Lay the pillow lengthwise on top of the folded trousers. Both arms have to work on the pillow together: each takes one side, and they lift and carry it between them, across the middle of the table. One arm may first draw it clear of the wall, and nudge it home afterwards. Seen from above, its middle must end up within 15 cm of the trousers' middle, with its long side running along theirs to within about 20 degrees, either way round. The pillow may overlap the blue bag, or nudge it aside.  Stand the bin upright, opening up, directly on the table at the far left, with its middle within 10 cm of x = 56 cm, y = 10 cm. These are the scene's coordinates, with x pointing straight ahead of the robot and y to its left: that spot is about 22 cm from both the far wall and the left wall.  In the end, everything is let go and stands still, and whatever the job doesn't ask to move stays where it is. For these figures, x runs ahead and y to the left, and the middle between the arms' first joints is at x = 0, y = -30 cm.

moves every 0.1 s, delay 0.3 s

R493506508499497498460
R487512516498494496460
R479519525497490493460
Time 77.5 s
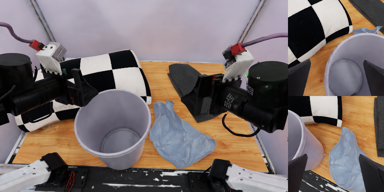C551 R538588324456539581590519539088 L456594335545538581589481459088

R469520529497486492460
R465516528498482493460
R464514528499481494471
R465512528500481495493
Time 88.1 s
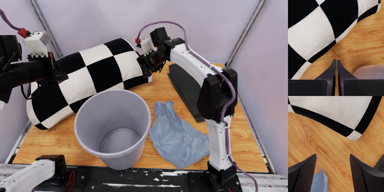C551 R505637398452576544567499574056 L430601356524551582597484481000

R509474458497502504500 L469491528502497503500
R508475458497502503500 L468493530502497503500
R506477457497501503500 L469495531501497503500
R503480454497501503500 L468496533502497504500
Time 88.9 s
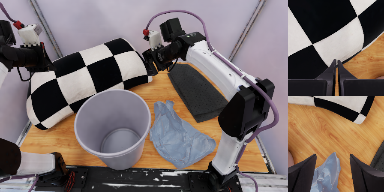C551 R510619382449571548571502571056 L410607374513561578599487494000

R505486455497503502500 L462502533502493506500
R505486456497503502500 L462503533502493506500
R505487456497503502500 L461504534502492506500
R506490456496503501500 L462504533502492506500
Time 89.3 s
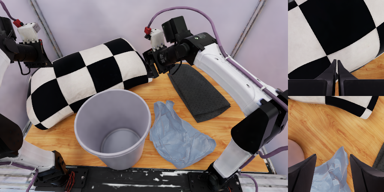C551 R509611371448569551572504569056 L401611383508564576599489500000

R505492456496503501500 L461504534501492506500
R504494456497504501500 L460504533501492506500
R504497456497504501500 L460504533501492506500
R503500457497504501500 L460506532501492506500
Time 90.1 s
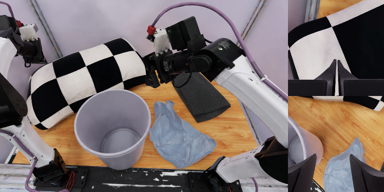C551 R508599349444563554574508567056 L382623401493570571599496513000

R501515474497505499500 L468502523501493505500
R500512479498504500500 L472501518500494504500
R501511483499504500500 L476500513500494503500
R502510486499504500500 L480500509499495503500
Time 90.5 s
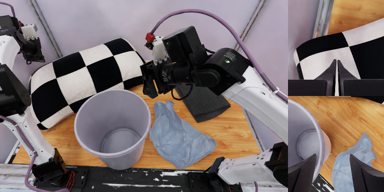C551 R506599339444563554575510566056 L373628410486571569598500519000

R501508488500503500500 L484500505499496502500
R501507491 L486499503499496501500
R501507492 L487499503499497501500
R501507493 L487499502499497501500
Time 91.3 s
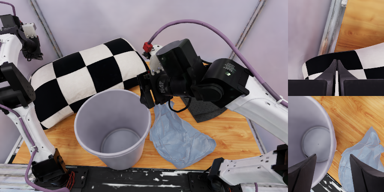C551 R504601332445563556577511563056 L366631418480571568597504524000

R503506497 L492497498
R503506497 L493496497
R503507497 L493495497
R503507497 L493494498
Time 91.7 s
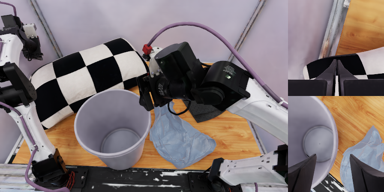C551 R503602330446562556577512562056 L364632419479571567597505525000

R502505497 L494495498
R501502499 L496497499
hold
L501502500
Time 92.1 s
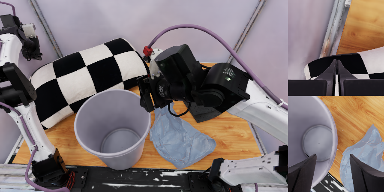C551 R504603330446563556578511562056 L363631419478571567596505526000

hold
hold
hold
hold
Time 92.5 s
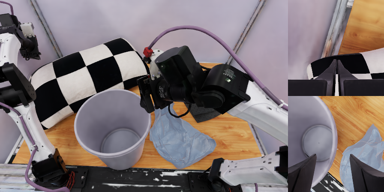C551 R504603330446563556578511562056 L362631418478571567596505527000

hold
R495507505 L499509504500502500500
R490514510 L496518508499504501500
R485522515 L494527512498506501500
R482524517 L492531515498507502500
R483520516 L493524514500507502500
R483517514 L493513514502508503500
R485513512 L494503513504507503500
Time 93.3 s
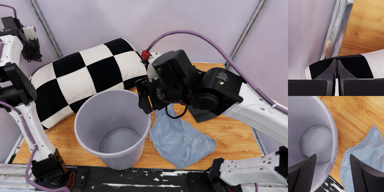C551 R502607331446563557578511561056 L362637419479573564597506525000

R486512510 L496504512503507502500
R488513509500497500500 L496505512503506502500
R490511507500497499500 L497503510503506502500
R491511507500497499500 L498503508503505501500
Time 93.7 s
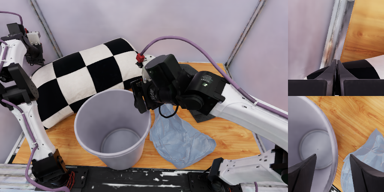C551 R499612335447562558579511560056 L360644422480575563597508521000

R492510507500497499500 L498503508502505501500
R492512507499497498500 L498505508502505501500
R492513507499496498500 L498507508502505501500
R493511505499496498500 L499504506502505500500
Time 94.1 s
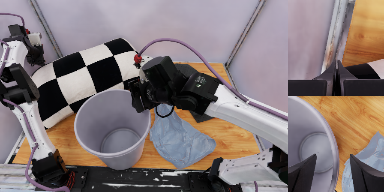C551 R496613336446561558579512560056 L359646423481574564598509518000

R495509504499496498500 L501503504501504500500
R496506502500497498500 L501502504501504499500
R497506502500497498500 L501502503501503499500
R497506502500497498500 L501502503501503499500
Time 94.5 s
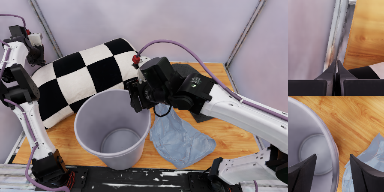C551 R495615338446561558579512560056 L358647424481574565598510517000

R498507502499497498500 L502501502501503499500
R498507501499497498500 L501501502
R499505501
R499502499
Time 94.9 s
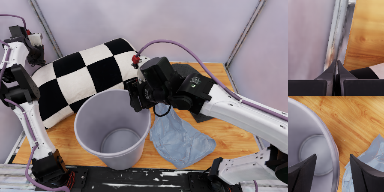C551 R495615338446561558578512561056 L358648425482574565598510516000

hold
hold
hold
R500499500500501500460
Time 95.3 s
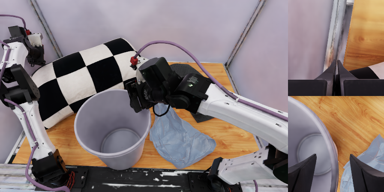C551 R494617339446562556577511562056 L359648425484574566599509514000

R500499500500501500460
R500499500500501500460
R500499500500500500482
R500499500500500500488
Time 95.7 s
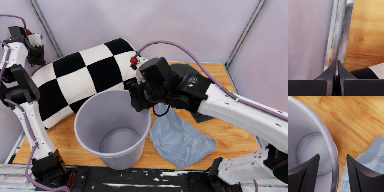C551 R494617339446562556577511563032 L358648425484573566599509514000

R500499500500500500490
R500499499500500500490
R500499500500500500490
hold
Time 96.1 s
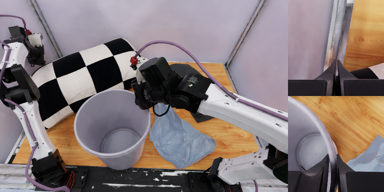C551 R495617339446563556577511562011 L358648426484573566599509514000

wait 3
R502486498502500503490
R504473497504500505490
R507459497506501508490 L506503495498501499500
R509444496508502510490 L511506490497501498500
R508444497508502511490 L511507490497501497500
R507434499510503514490 L515508484495501496500
R506429499511503517490 L519509477493502495500
R505430499511503517490 L520510475492502494500
R507425499511504517490 L522510468491502494500
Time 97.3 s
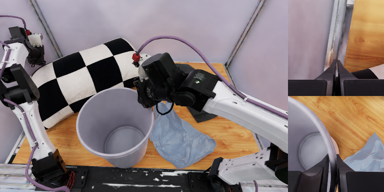C551 R497612338447562557578509562011 L358648426484572567599510514000

R509422499511504516490 L523510465491502493500
R510422498511505516490 L524510461491502493500
R511423498511505516490 L525510459490502493500
R512427499510506515490 L523509458491501493500
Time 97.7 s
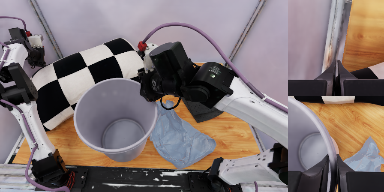C551 R500601338445556562578509561011 L360648422485574566599509513000

R514428499510506514490 L522508456491501493500
R510442500509505513490 L519508464492501494500
R510445504509506512490 L519506462492501494500
R513447506509507512490 L520505459492500495500
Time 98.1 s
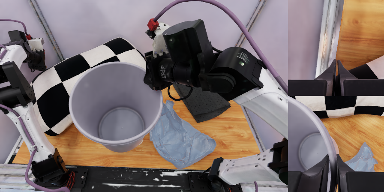C551 R503584338444548567580510560011 L364649414487577563599506512000

R517437508511508513490 L523505450492500494500
R514442508511507514490 L520504457492500495500
R519443514512509515490 L521504458493500495500
R524448521513512514490 L522503459493500495500
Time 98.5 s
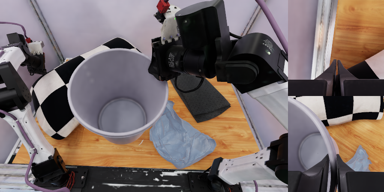C551 R506575338445544571581509557011 L368649407489579560599504512000

R527448525514513513490 L525502453493500495500
R529447530516515513490 L529501450493500495500
R528447534518515514490 L531501450494499496500
R527449536518515515490 L531501452494499496500
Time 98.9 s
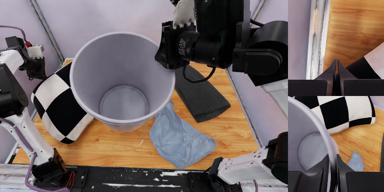C551 R511566342448538577585508553011 L372649397491581558599503512000

R522451541519515515490 L532501456496499496500
R517455545519515514490 L530501460497498497500
R512460546518514513490 L532502461497498497500
R508468549516513511490 L532501465498498497500
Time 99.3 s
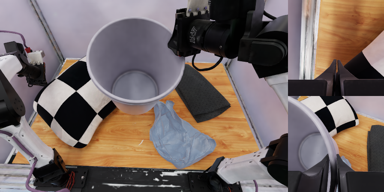C551 R521562351460532586591505541011 L377648385492583555599502512000

R505472547514512511490 L529500470499498498500
R504472541514511510490 L525501474499498498500
R502468527514508511490 L518502481
R503465521514507512490 L515503484
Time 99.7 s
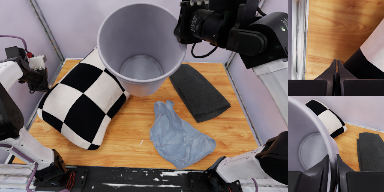C551 R525560364471526592595503530011 L385648376493584554599500513000

R504462518515507513490 L514503485
R505461520515507513490 L515504484
R505462520515507512490 L515504483
R504462516514506512490 L513504485
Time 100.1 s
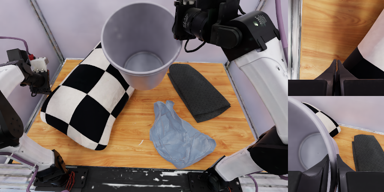C551 R525563373477526594597501524011 L388647372493584555599500513000

R504460513515506512490 L511504487
R505457511516505512490 L509504488
R505455511516506513490 L508504489
R506455512516506513490 L508504489
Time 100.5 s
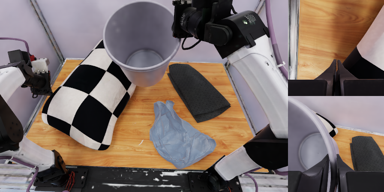C551 R526565378480526594598500520011 L390647371493583555599500513000

R505456511515506512490 L508504489
R505455508515505512490 L508504490
R505452504516504513490 L505504492
R506450500516503513490 L503504495
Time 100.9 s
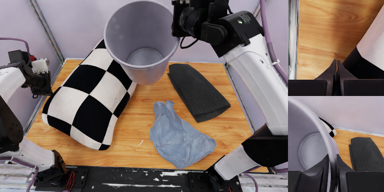C551 R526566381482526595598500518011 L391647370493583555599500514000

R507449500517503514490 L501504496
R506449499517503513490 L501504497
R506450499516503513490 L501504497
R505454497514502512490 L501503497
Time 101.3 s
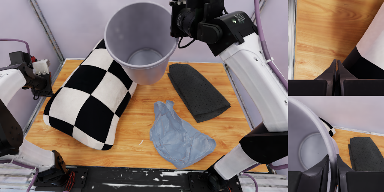C551 R526567382483526595598499517011 L392647369493583555599499515000

R504461496512501511490 L501503498
R503472497509501509490 L500502499
R500484499506501506490
R497496503502500503490
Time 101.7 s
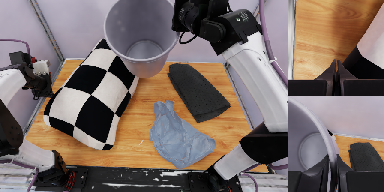C551 R527560383484518597599503516011 L392648368493584554599499515000

R495505505
R495510505497499499490
R495511505497499498490
R495511505497499498490
